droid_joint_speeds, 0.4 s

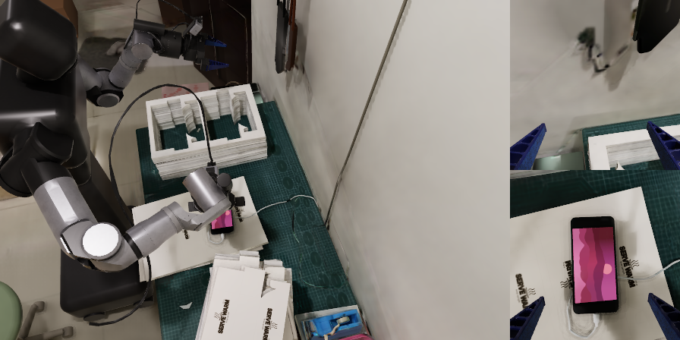R joints -44 -75 37 -95 -97 72 -148, 392 -274 137, 9 42 -90, 99 -16 2, 103. L joints -23 12 11 -128 17 69 91, 537 212 310, 95 -16 -27, -16 -99 1, 103. Camera 366 -827 1201, 14 52 -84, 96 -26 0

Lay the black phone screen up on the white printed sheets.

done
